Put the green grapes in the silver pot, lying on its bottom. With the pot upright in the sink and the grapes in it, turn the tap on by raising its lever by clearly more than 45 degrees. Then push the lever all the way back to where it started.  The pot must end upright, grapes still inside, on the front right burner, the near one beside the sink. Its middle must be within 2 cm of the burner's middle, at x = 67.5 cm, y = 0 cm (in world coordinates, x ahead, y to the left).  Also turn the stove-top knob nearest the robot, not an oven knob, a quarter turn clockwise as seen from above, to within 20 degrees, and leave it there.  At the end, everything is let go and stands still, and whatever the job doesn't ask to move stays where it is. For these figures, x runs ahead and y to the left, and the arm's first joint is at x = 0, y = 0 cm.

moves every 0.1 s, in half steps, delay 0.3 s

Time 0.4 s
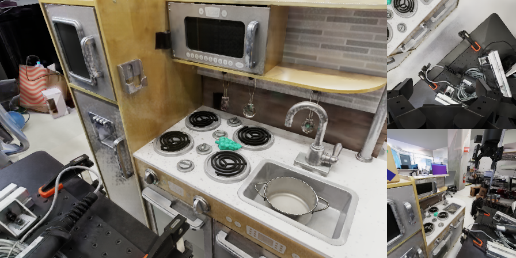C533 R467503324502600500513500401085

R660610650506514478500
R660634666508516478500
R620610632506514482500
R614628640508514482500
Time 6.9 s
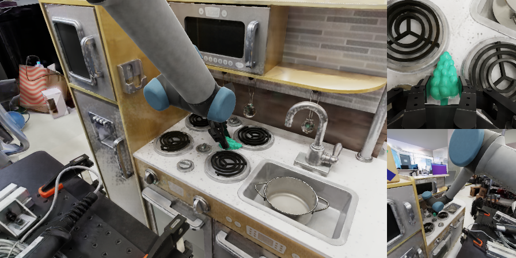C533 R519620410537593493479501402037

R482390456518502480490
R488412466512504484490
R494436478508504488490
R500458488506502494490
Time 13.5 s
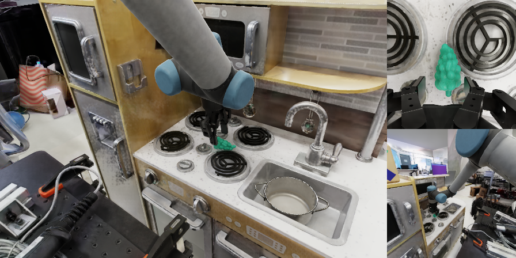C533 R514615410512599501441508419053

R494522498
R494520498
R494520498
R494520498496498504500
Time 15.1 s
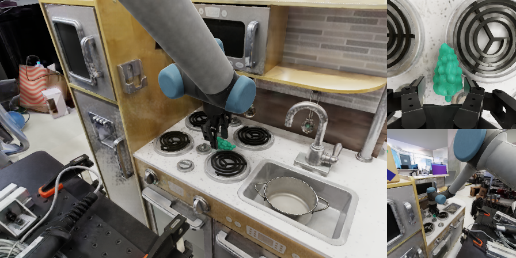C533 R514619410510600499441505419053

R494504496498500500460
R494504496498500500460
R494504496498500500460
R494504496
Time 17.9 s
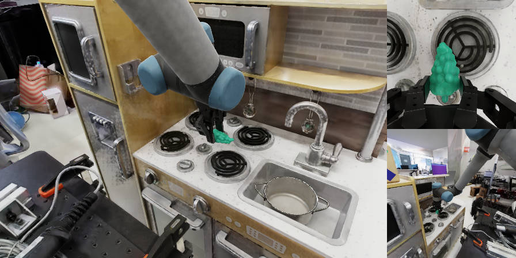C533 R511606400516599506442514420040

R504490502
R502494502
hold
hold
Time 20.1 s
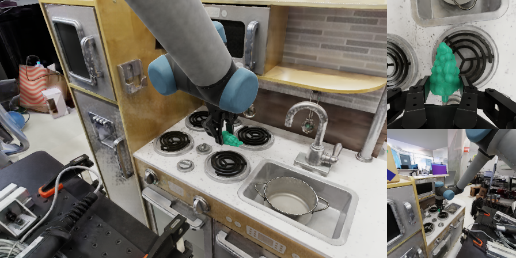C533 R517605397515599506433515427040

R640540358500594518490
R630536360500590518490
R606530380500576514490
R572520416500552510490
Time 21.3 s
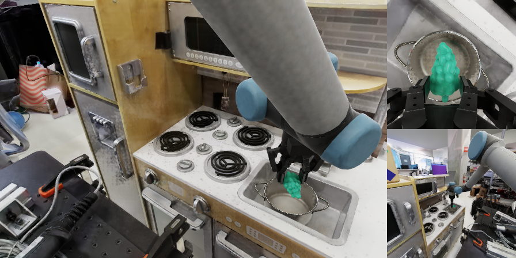C533 R554616362500600500400500504040

hold
hold
hold
R500512500
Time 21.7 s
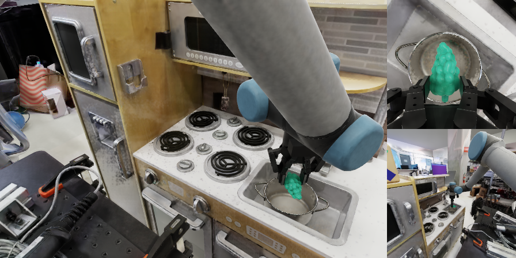C533 R555616362500600500400500504040

R500524500
R500536498
R500540498
R502544498
R502546498
R502548498
R502546500
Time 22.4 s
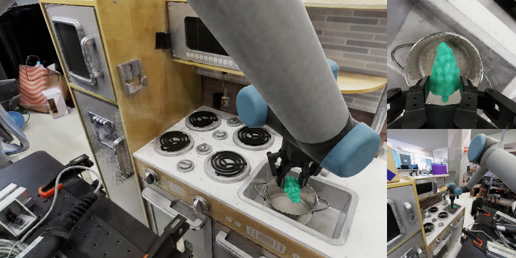C533 R554619362499600500400499504040

R502548500
R502548500
R504550500
R504548500
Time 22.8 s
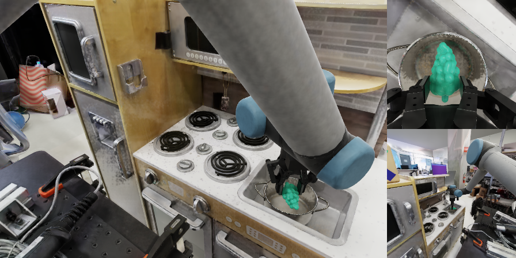C533 R554625361499600500400499504040

R504542500
R504536502
R502524502500500500514
R502516502500500500508
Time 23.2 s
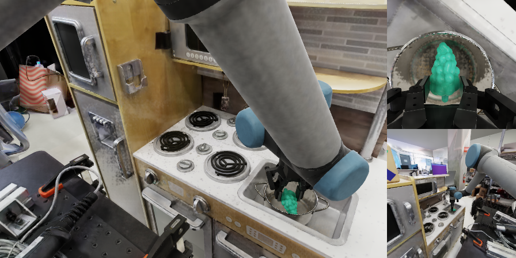C533 R554630361499600500400499504040

R502510502500500500508
R502504502500500498508
R502502502500500498508
hold
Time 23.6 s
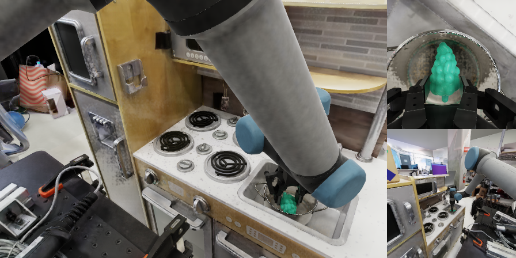C533 R554634361499600500400499504040

hold
hold
hold
hold
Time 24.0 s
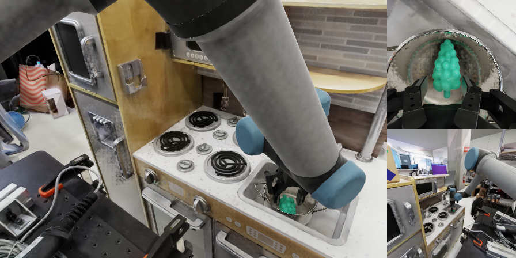C533 R555634361500600500400500504048

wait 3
R498476498
R500452498
R506412498502502502500
R514376496504502502500
R542360490510508508494
R568354484516512512494
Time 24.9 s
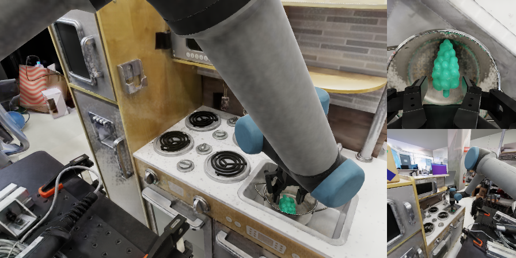C533 R554633361500600499400500504048

R592358478522516516489
R610360476526518518489
R590392480522516514488
R586402480520514512491
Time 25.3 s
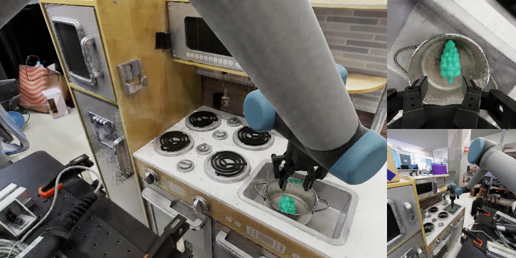C533 R558618361497600503400497506046

R578412482520514512494
R560432486514510508500
R544448490510506506500
R528464494506504502500
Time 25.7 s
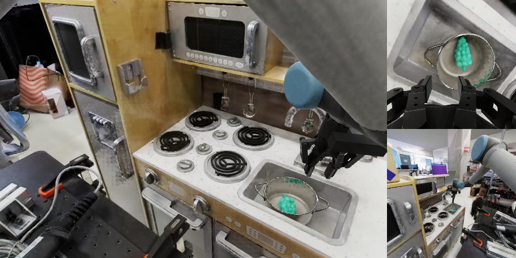C533 R568606358490599512401489512036

R518476496
R512482498
R510486498
R508486498
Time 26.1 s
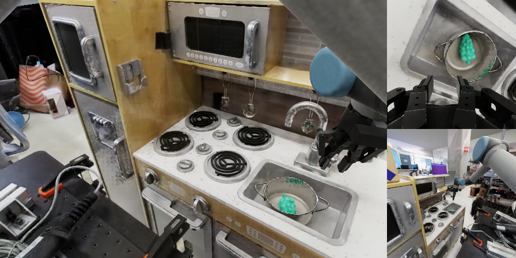C533 R573600357487598517402485515033

R506490500
R504494500
hold
hold
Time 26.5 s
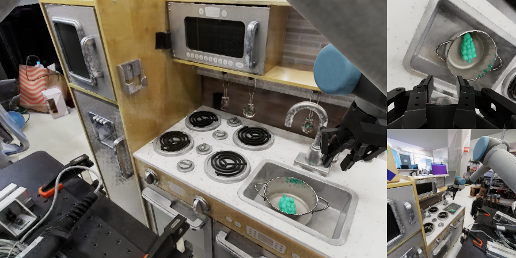C533 R575599357488598517402485515033

hold
hold
hold
hold
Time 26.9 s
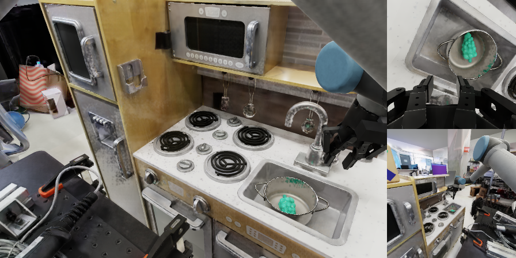C533 R575598357488598518402485515033

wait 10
R502506506504502504500
R516516526514510510500
R536528552530520520500
R558538578546532532500
R578542598560542544500
R592540604570550552500
R600530600574552556500
R600520588572552556500
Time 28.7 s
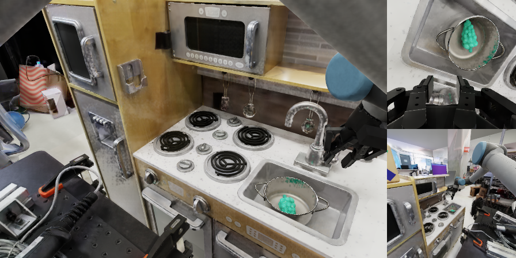C533 R577600361484595525404479519033

R590508568564546552500
R572502546548536540500
R550498526532524528500
R532498512518514516500
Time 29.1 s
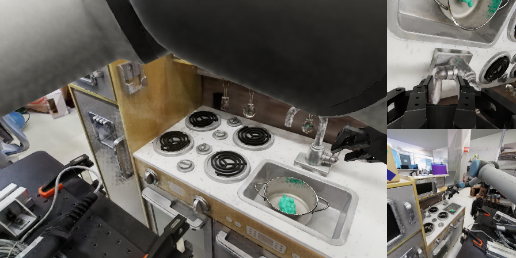C533 R588605374473579555416453527033

R518498504510508508500
R510498500506504504500
R506498498
R504498496
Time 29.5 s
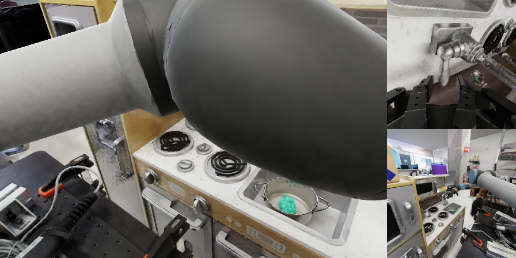C533 R596606380471562573429435527033

R504500496
R502500496
hold
hold
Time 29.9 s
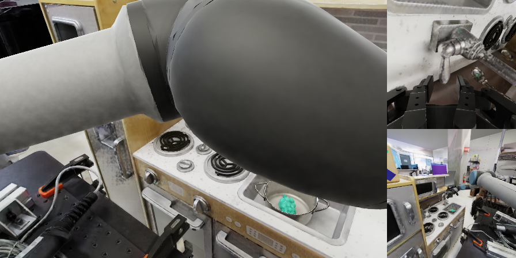C533 R596606380471560574430434527033

hold
hold
hold
R496508510
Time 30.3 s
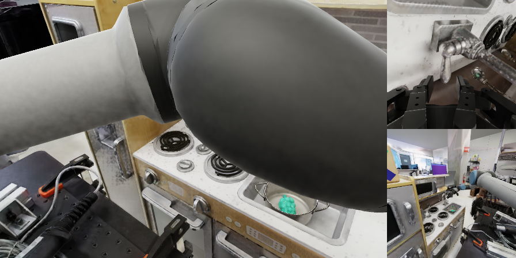C533 R597606380471560575430433527033

R494514520
R490522528
R490520528
R490524530
R488524534
R488526536
R490522532
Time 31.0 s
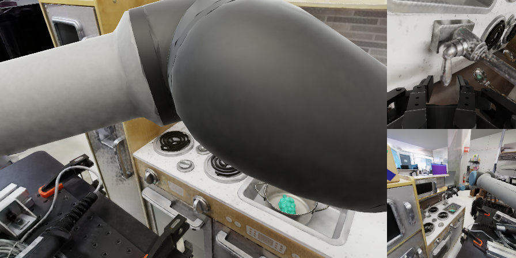C533 R596608382471560574430433527033

R490520530500500500491
R492516526500500500491
R492508520502496494491
R494498514504492488490
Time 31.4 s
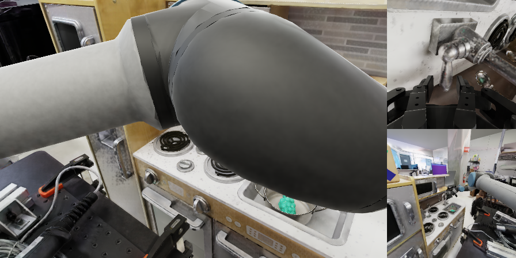C533 R595611385471560574430433527033

R494488506508484480495
R492480500510476472500
R492470496514470464500
R492462492516468460500
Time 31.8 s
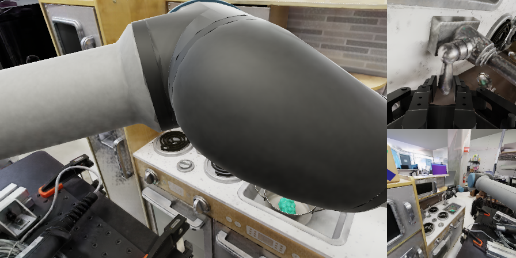C533 R594612387471560574429435526024

R490462488516466458500
R490460484516466456500
R488462482518464454500
R488464480518464454500
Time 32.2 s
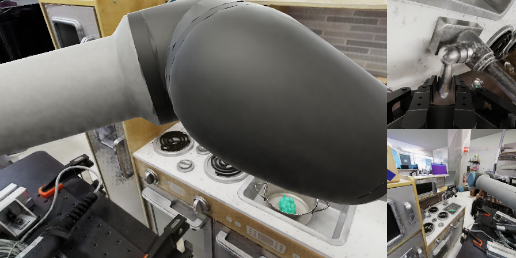C533 R593611386471560574419443514024

R488470482516468460500
R492474484512474468500
R494478488510480474500
R496480490508484480500
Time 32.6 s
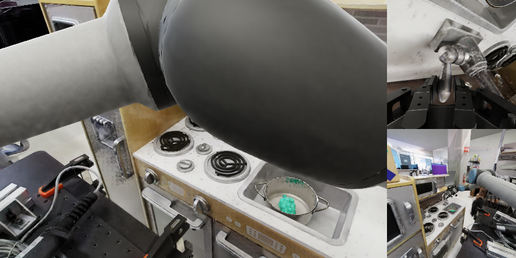C533 R591607384471560574409459498024

R498482492506488482500
R498484494506490484500
R498484494504490486500
R500486496504492488500
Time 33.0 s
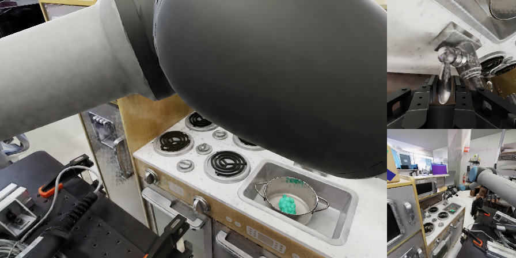C533 R590606382471560574406469487024

R500486496504492488500
R500486494504492488500
R500486494504492488500
R500486494504492488500
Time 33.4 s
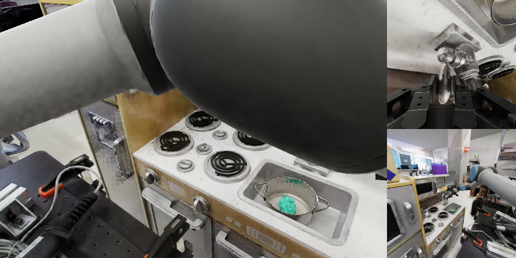C533 R589605382471560574405474483024

R500488494504490486500
R500488494504490486500
R500488494504490486500
R500488494504492488500
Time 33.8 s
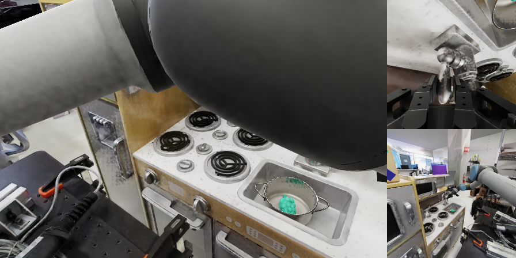C533 R588605381471560574404479479024

R502488496504494492500
R502488498502496494500
R504488500
R504488500
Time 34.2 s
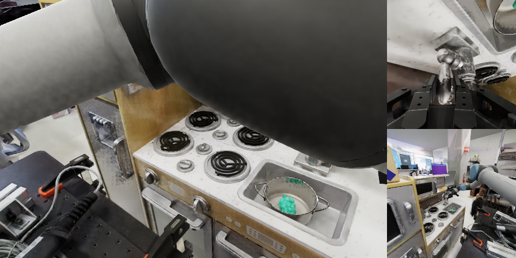C533 R588605380471560574404484475024

R502488500
R502492500
R502494500
hold
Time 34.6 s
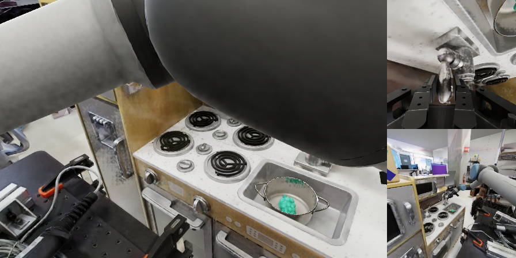C533 R588604380471560574404486474024

hold
hold
hold
R502504504498508508500
